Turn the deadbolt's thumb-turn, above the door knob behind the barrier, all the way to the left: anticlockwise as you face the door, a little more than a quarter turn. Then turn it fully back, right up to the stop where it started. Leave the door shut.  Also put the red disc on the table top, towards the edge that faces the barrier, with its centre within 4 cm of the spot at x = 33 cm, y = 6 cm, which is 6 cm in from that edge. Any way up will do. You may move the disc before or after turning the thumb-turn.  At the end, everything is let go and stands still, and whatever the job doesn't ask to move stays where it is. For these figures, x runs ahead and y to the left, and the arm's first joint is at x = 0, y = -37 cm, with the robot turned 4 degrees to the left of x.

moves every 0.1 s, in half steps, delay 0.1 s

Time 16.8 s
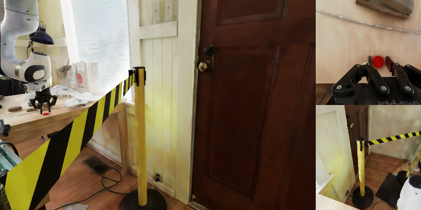C517 R332580488476595520563500578034e373428418

R553420497494516502524
R576406495490524502518
R602400493486532504514
R616400491485538504508
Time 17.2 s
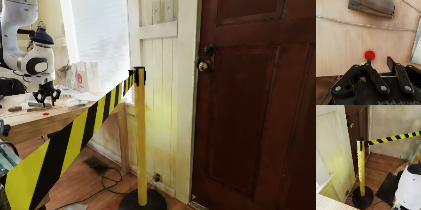C517 R340570489477595521569501572049e376421410

R622400491485544504500
R622402491485546504500
R617402493485548504500
R617402493483548505500
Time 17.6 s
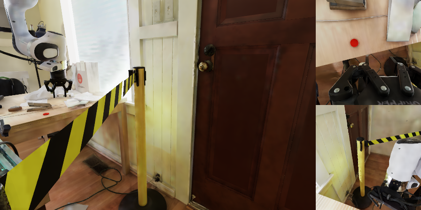C517 R360556490479596519582507557053e377412398

R618402497483548507500
R619400503485550506500
R619404508491548508500
R619408510496548511500
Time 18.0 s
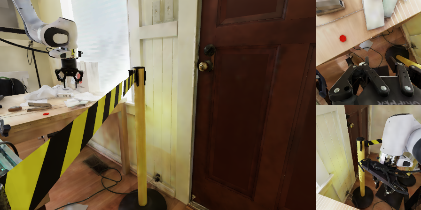C517 R381540488482597517594512533053e375406386

R606422509504542514500
R595432507508538514500
R581442506513532514500
R577446506516528513500
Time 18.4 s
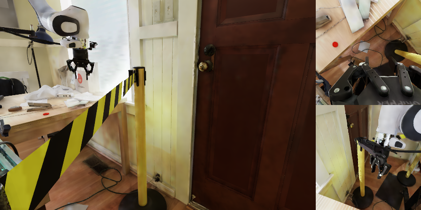C517 R396531489481595524598515515053e375404381

R579448505519526514500
R579450505521524513500
R581450502523524512500
R584450503523524512500
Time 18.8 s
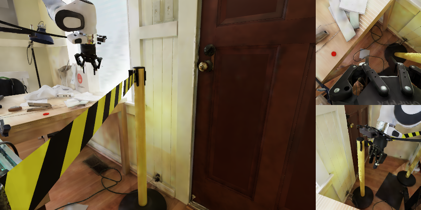C517 R409523489480591537598521501053e374403376

R581450502523524512500
R582450504523524512500
R583448506524524511500
R581448506524522511500
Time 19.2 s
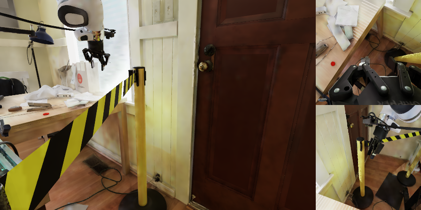C517 R420517488482585549596525492053e374402374

R585446509524522511500
R586446509525524513500
R585446511523522514500
R589448510524522511500
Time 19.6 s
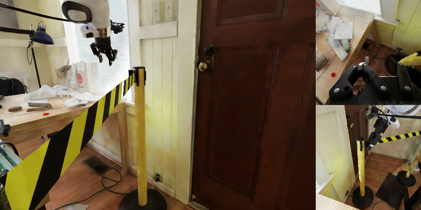C517 R432510488486578561593531482053e375402372

R591448509524524511500
R589452510524524511500
R592458506524522509500
R597464504523522508500
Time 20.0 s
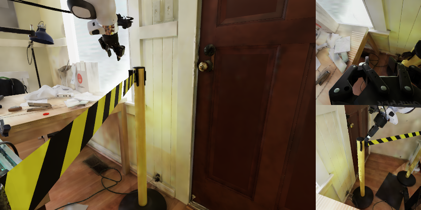C517 R445502487491570571589538474053e376402371

R601468502522522506500
R607478500521522504500
R610486498520522502500
R612494498520522500500
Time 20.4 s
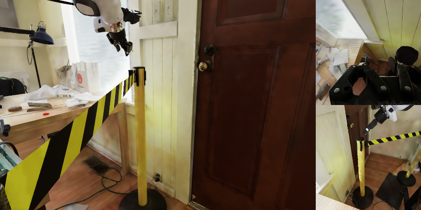C517 R458496485500562579584543467053e378402370

R590502503515516500500
R592504502514518498500
R597502502514520498500
R610500498516522497500
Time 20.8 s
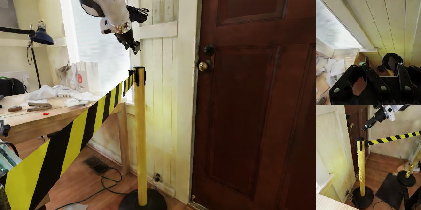C517 R470494483509554584580546462053e382403371

R595504498512518497500
R601506496512520497494
R605506496512520497494
R615504494514524496500
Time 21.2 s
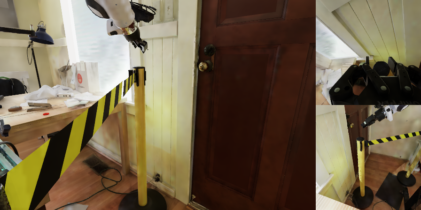C517 R481493481517548586577548458049e385404372

R599508497510518498500
R601510496510520498500
R604510494512522497500
R614508492514524496500
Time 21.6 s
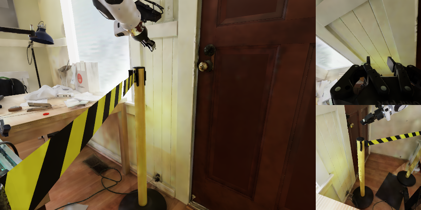C517 R494490478528541587573550453047e389406374

R597512493510520498500
R602514493510520498500
R606512494512520497500
R616510491514524496500
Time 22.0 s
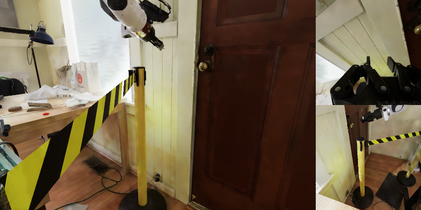C517 R506489475537534586568553449047e394408376

R597514493509518496500
R601514492509520496495
R603512493512520497495
R612510491514522496500
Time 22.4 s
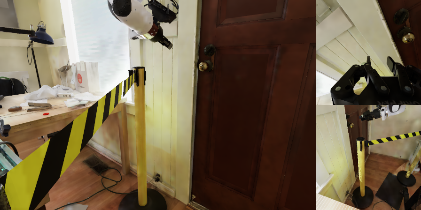C517 R517487473547528584563556446042e398410377

R597516493510518498500
R589518494509516496500
R580518498507514497500
R574518499507512497500
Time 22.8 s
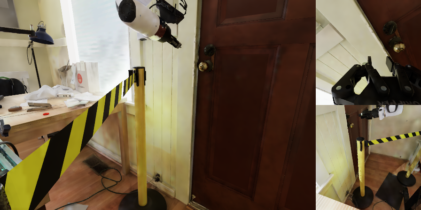C517 R527486471554523581559558444042e402413379

R565518500506510498500
R559520501506510498500
R551520502504508498500
R541522504
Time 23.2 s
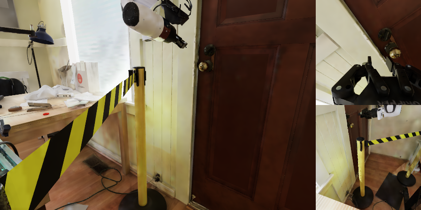C517 R534485469559520579556560443042e405415380

R538522503501504497500
R538522503501506497500
R539522500502506499500
R539522500
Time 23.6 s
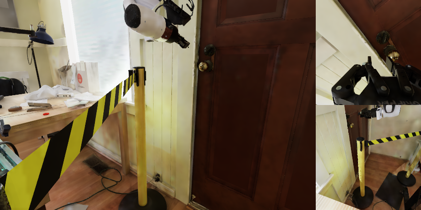C517 R537485469561518577555561443042e407416381

R536522502
R529524503
R526524504
R522526506
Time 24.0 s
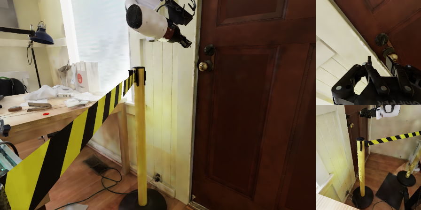C517 R539485469562517577555560442042e408417381

R522526506
R519526505
R518524505
R513516505
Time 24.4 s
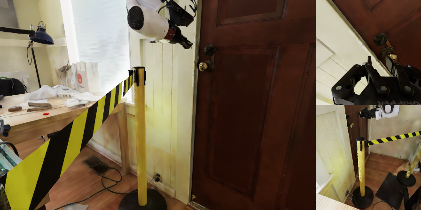C517 R540486469562518577555560442042e409418382

R507506506
R502500504
R496496502
R496496500
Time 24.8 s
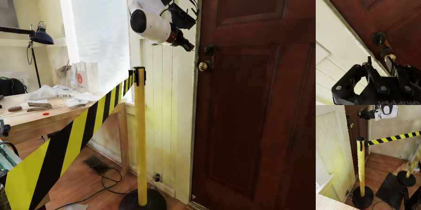C517 R542488469562518576555560442042e411419383

R496496500
R495498498
R495498498
R495498498
R495498498
R495498498
R497498497
R506500504504502500500
R517504510506502499500
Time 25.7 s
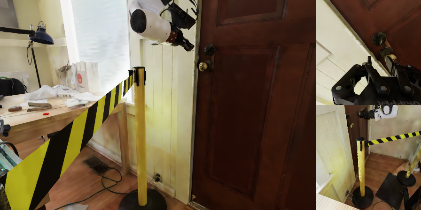C517 R542488470562517576554561442042e411420383

R542510526512502497500
R566518541515500496500
R574524545515500496500
R587532550516500497500
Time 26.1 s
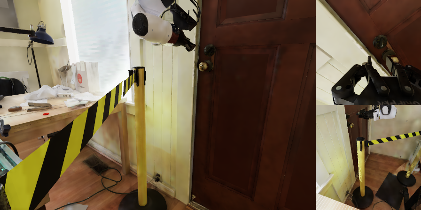C517 R546488473563512577554564446042e414423385

R595534553518500497500
R596530550518500497500
R593528549518502497500
R588526547516502497500
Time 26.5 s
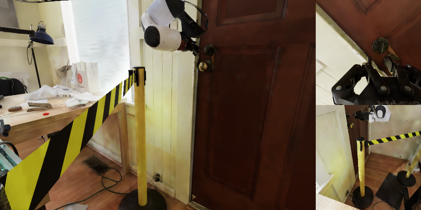C517 R556491480563506578555568451042e421433390

R580522544514502498500
R561516530510500498500
R553514527508502499500
R545512524
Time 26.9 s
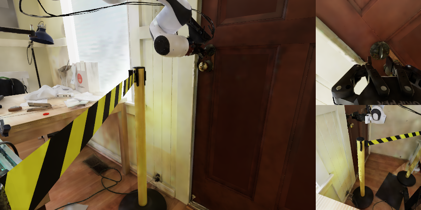C517 R563492485563501578556570455042e427443393

R543512523
R539514520
R530518515
R528518514
